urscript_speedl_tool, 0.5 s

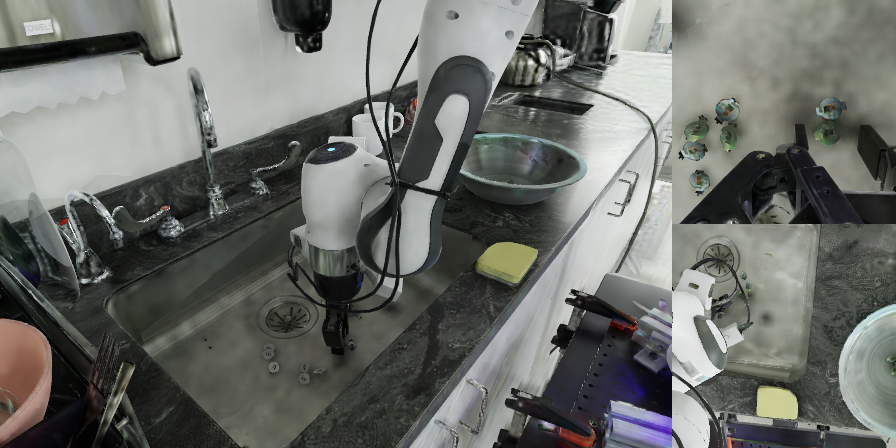R -11 555 536, 0 100 0, -18 0 -98, 40. Camera 572, -2 52 86, 100 3 0

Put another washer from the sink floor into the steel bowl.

speedl(in_tool([0.001, 0.001, 0.001, 0.00, 0.00, 0.00]), a=5)
rq_move(135)
